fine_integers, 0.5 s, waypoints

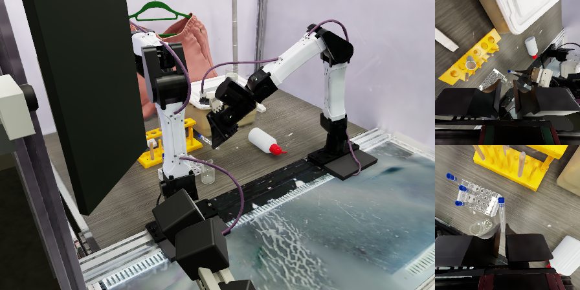R 186 74 94, 55 42 -72, 49 -86 -13, 11. L 300 149 219, 11 -64 -76, -52 -69 51, 29. Camera -684 659 723, 71 -48 -52, -57 -82 0
18641,7396,9357,-25902,-6178,-9720,1132,29994,14899,21934,23904,-6177,3779,2935

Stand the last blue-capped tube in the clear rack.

19797,8456,14593,-22926,-7544,-12162,0,25999,13150,20656,21834,-6528,1743,2896
